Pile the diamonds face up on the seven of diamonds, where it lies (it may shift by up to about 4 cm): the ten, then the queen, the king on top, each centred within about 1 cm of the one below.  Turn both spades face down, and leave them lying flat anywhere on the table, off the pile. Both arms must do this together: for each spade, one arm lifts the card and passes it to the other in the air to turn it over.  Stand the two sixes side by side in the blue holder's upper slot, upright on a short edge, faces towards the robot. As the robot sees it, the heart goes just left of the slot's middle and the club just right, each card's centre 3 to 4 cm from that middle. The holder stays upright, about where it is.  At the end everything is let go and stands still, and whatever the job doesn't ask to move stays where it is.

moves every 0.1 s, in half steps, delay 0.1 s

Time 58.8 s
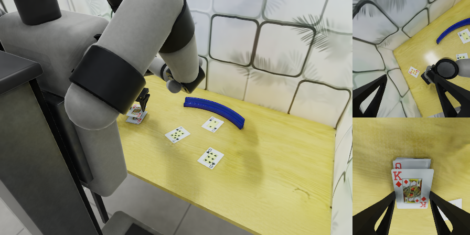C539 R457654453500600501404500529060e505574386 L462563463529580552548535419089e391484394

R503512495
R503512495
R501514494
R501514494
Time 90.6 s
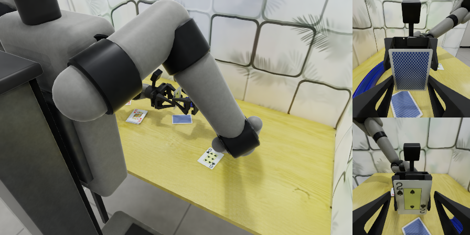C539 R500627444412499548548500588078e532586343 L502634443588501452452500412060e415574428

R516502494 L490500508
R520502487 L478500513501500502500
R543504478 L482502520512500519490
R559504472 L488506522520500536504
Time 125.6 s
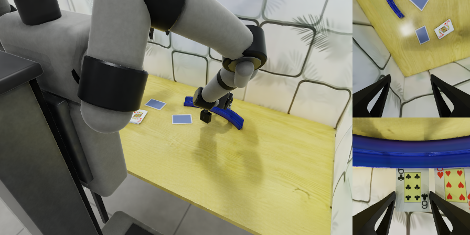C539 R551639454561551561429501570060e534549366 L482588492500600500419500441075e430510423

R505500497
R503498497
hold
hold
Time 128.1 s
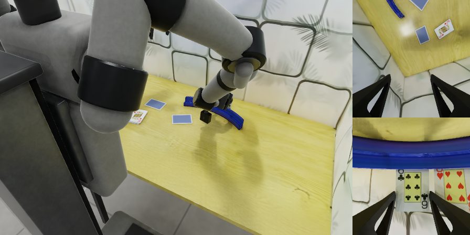C539 R551639455560550562428500570060e534549366 L482588492500600500419500441075e430510423

R502500499
R507500498
R505500497
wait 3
R502500500500500500514
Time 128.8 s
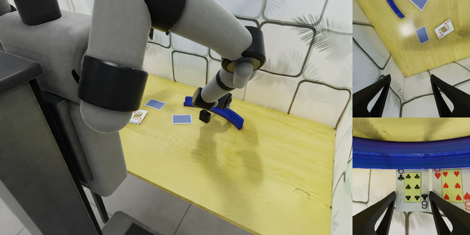C539 R551639455560550562428500570060e534549366 L482588492500600500419500441075e430510423

R500502498500500500508
R500500498
R500498498
R492494492
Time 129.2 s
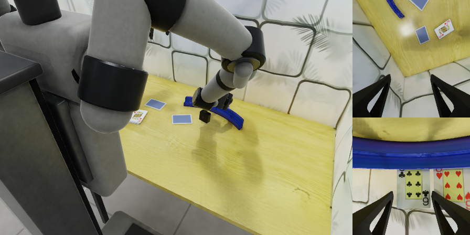C539 R551639455560550562428500570068e534549366 L482588492500600500419500441075e430510423

R485490486
R471484470
R466472462
R459464460
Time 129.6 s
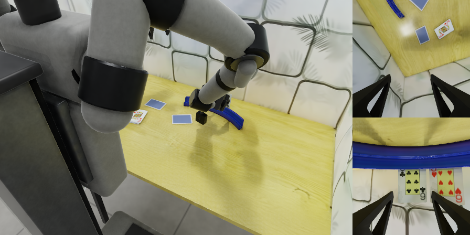C539 R546637451559551562428499569068e535547365 L482588492500600500419500441075e430510423

R456460462
R464462472
R471468482
R490482491
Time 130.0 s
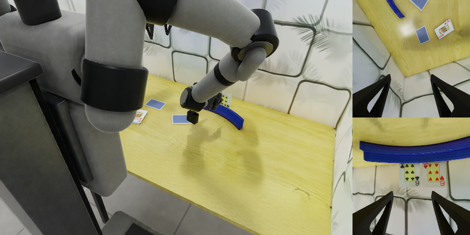C539 R537630444559551562428499569068e536541362 L482588492500600500419500441075e430510423

R499494496
R505500497
R503500497
R503500497
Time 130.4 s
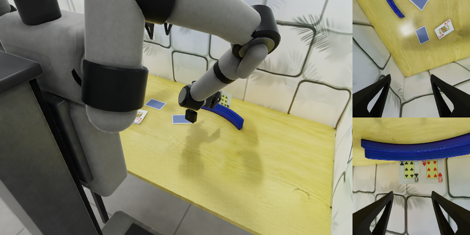C539 R536629443559551562428499569068e536539362 L482588492500600500419500441075e430510423

hold
hold
hold
hold
hold
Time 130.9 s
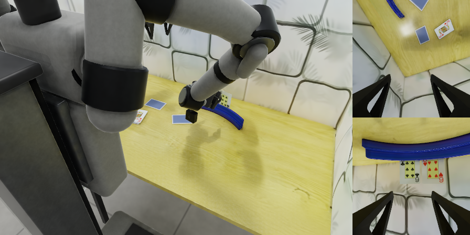C539 R536629443560551562428499569068e536539362 L482588492500600500419500441075e430510423

hold
hold
hold
hold
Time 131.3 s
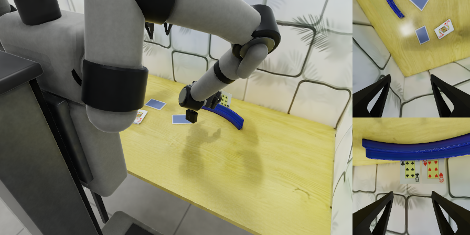C539 R536629443560551562428499570068e536539362 L482588492500600500419500441075e430510423

hold
hold
hold
hold
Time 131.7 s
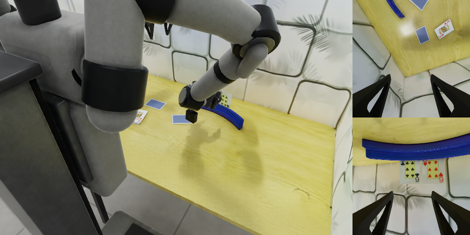C539 R536629443560551562428499570068e536539362 L482588492500600500419500441075e430510423

done
